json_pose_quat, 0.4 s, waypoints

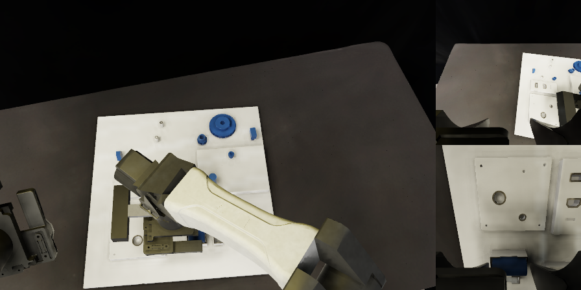R 334 0 37, 2 10 -100, 98 -18 0, 74. L 336 251 209, 71 0 -70, -1 -100 -1, 74. Camera 146 -1 754, 44 -11 -89, -25 -97 -1
{"right": {"position": [0.334, 0.000, 0.037], "rotation": [0.032, -0.768, -0.639, -0.037], "gripper": 0.074}, "left": {"position": [0.336, 0.251, 0.209], "rotation": [0.003, -0.923, 0.009, -0.385], "gripper": 0.074}}

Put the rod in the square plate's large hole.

{"right": {"position": [0.342, -0.005, 0.113], "rotation": [0.032, -0.770, -0.635, -0.041]}}
